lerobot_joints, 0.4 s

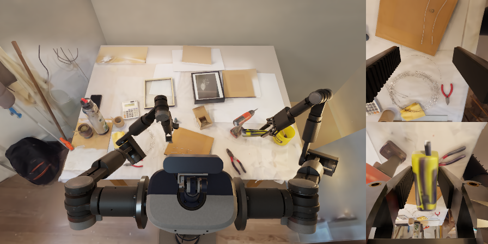R joints -54 54 103 -104 74 140 119, 418 -400 231, 0 40 -92, -100 1 1, 34. L joints -134 -103 142 -107 -43 132 9, 410 101 193, 0 -8 -100, -100 0 0, 68. Camera -165 15 1293, 52 2 -85, 1 -100 -1
{"right_j1.pos": -53.9, "right_j2.pos": 53.9, "right_j3.pos": 102.6, "right_j4.pos": -104.4, "right_j5.pos": 74.0, "right_j6.pos": 139.8, "right_j7.pos": 119.1, "right_grip.pos": 45, "left_j1.pos": -134.1, "left_j2.pos": -102.8, "left_j3.pos": 142.2, "left_j4.pos": -106.6, "left_j5.pos": -42.6, "left_j6.pos": 132.2, "left_j7.pos": 8.5, "left_grip.pos": 91}

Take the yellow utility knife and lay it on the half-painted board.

{"right_j1.pos": -51.5, "right_j2.pos": 71.3, "right_j3.pos": 82.8, "right_j4.pos": -102.2, "right_j5.pos": 60.5, "right_j6.pos": 128.7, "right_j7.pos": 130.4, "right_grip.pos": 0, "left_j1.pos": -133.8, "left_j2.pos": -102.6, "left_j3.pos": 142.5, "left_j4.pos": -106.8, "left_j5.pos": -42.3, "left_j6.pos": 132.1, "left_j7.pos": 8.4, "left_grip.pos": 93}
